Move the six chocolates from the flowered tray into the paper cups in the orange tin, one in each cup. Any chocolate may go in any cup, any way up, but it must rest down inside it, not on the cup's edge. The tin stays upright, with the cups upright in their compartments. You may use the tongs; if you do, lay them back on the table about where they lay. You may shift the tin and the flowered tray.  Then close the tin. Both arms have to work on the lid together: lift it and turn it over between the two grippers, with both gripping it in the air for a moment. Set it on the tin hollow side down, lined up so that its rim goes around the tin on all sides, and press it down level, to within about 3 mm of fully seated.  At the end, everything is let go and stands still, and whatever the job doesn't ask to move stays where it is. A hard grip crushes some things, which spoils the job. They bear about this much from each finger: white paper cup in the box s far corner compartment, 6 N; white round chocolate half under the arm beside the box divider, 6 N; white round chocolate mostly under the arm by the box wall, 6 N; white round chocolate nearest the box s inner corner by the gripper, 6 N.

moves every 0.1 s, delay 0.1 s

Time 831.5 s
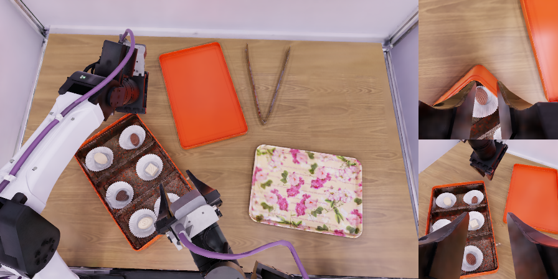C573 R483621269450506587587498550050 L454666326499586550600503496028

L535505530512470496500
L525505521509477497500
L520510516507483498500
L516509514506487499500
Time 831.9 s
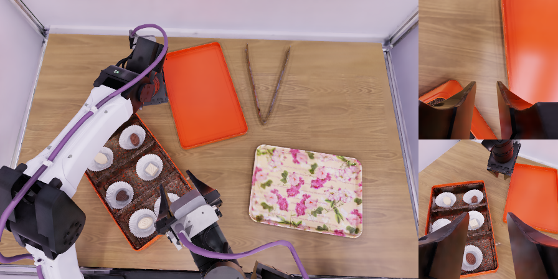C573 R483621269450506587587498550050 L464669333491583555599501515028

L517508515506490499500
L515507513505492499500
L515507509504494499500
L514505508504496499500
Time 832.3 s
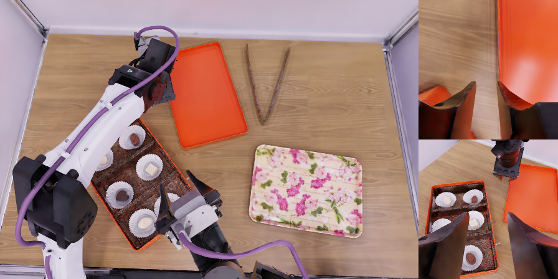C573 R483621269450506587587498550050 L466673336487583555598500522028

L512503508504496499500
L512503507504497500500
L512503507504497500500
L512503507504498500500
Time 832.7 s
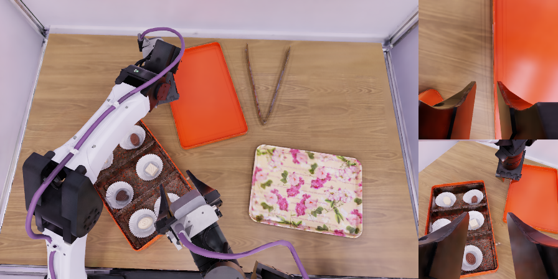C573 R483621269450506587587498550050 L468676337487583555597500523028

L512504507504498500500
L511502507504498500500
L509499507505497499500
L508496506505497499500
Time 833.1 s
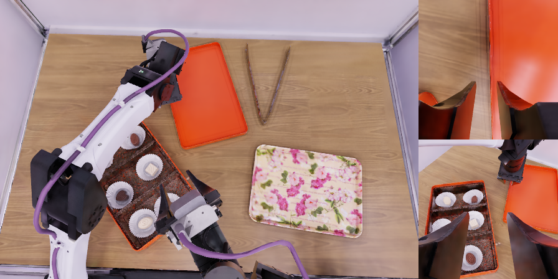C573 R483621269450506587587498550050 L469678338487583554597501523028

L508495506505497499500
L508495506505498499500
L508495506505498499500
L507495505505498499500
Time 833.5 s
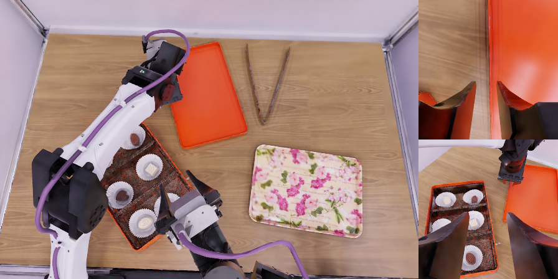C573 R483621269450506587587498550050 L470678338486582555597501524028

L505496505504499499500
L502497504
L500498503
hold
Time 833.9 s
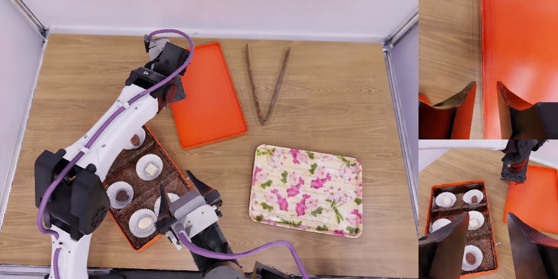C573 R483621269450506587587498550050 L472677339486580558597499525028

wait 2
L496507499496500500500
L495513499494500499500
L495518498492500499500
L495520494491501499500
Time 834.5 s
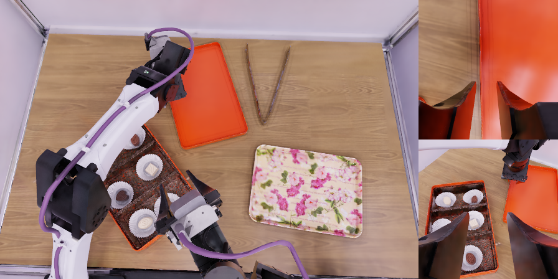C573 R483621269450506587587498550050 L472677341487580558597498525028

L494520492491501500500
L494517492493500499500
L495515493495500499500
L496515494495501499500
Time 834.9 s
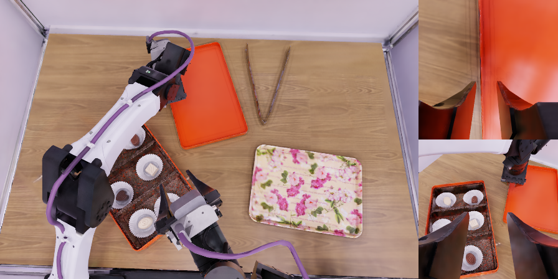C573 R483621269450506587587498550050 L472681340486582555597499525028

L496518494495501499500
L496521494495501499500
L495521493495501500500
L495521492495500500500
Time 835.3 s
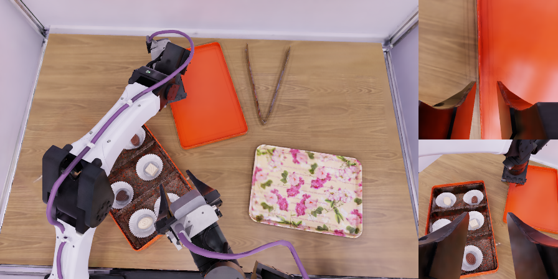C573 R483621269450506587587498550050 L472681341487582556597498525028

L495519492494500500500
L495517492495500500500
L495517493495501500500
L495515493495501500500
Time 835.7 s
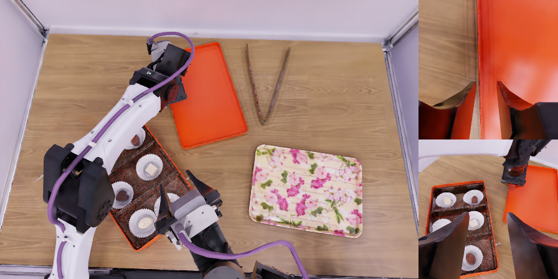C573 R483621269450506587587498550050 L472683340487582555597499525028

L495513493495501500500
L496509495497500500500
L498506496
L500502497
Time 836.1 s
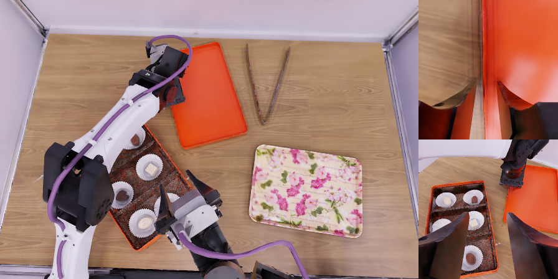C573 R483621269450506587587498550050 L471686339487584553597499525028

L501501498
L501501498
L500501498
L500501498
L500501498
L500501498
L500501498
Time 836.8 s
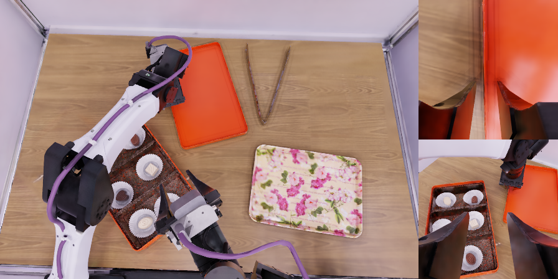C573 R483621269450506587587498550050 L471686339487584553597499525028

L500501498
L500501498
L500501498
L500501498499501500472
L500501498499501500472
L498501497498500501482
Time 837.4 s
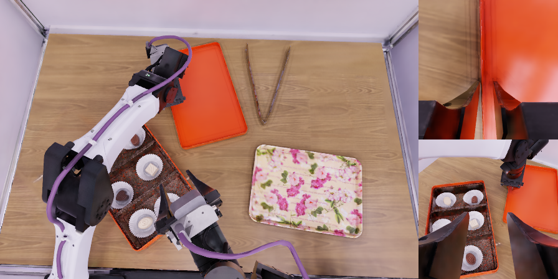C573 R483621269450506587587498550050 L471685339488583554597498525002

L499502497
L499502497
L499502497
L499492498
L499482499499500499499
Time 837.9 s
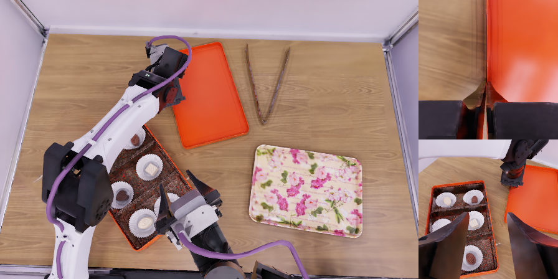C573 R483621269450506587587498550050 L471685339488584554597498525002

L500470499501500492499
L502459503505500484499
L503450504507500477499
L504439505510500472499
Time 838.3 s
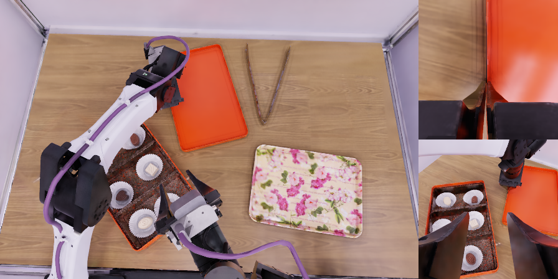C573 R483621269450506587587498550050 L469685335492587549597496525002

L509431513514499468499
L514425521518498466499
L518430526520498472499
L518427527521498471499
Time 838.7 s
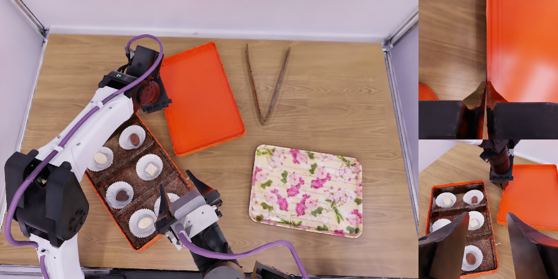C573 R483621269450506587587498550050 L467678332509588547593476527002

L517427525522498470499
L513427519522497467499
L510431521521497473499
L510427522523497472499
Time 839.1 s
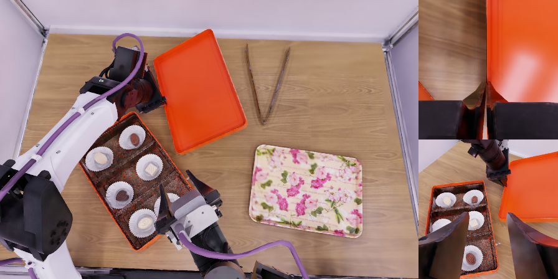C573 R483621269450506587587498550050 L467673330523583551586458530002

L514432525523498478499
L511435516523497475499
L506434512524496472499
L501434507526494469499
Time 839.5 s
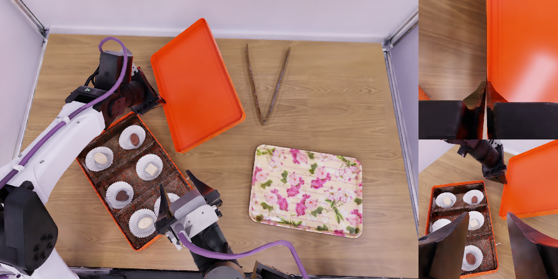C573 R483621269450506587587498550050 L468671328532577555578445530002

L498430507528493467499
L499427509531493466499
L505427516529496473499
L509429522527498479499
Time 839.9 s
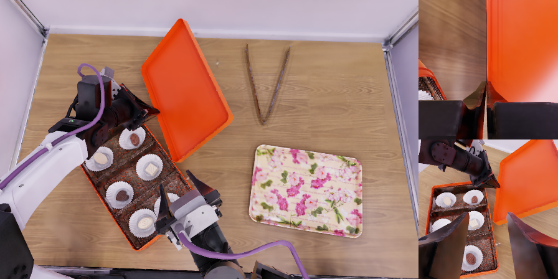C573 R483621269450506587587498550050 L463670321541565564561429534002

L511431527525500485499
L506434516526498482499
L499438504526497478499
L494439496526495473499
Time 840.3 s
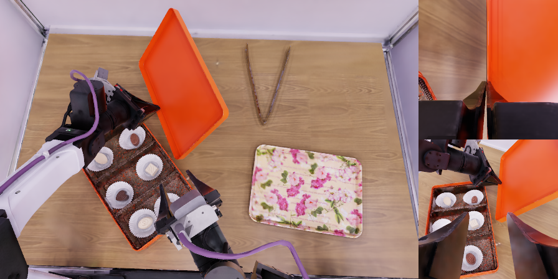C573 R483621269450506587587498550050 L464667321545557569553421531002

R496500499 L492432498529494470499
R491500498 L493426501532493469499
R491500498 L499424508531496475499
R493504499 L502424513529499482499
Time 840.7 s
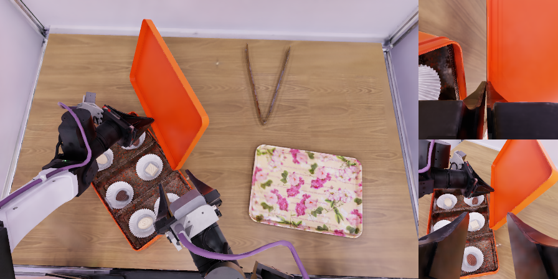C573 R482619269450504586587499550050 L460668315547544576533411531002

R496508500 L505425518527501488499
R498509501 L504432516525501491499
R499508501 L499437507524499487499
R498508501 L496439502525498484499
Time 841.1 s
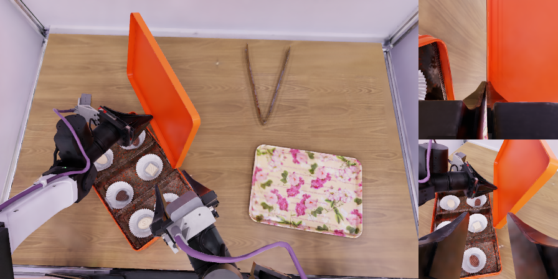C573 R482619268450505586586499550050 L461662316549535580526407525002

R499507501 L493443497524497483499
R500505501 L495451499521498486499
L496452500521498487499
L497452501521498488499
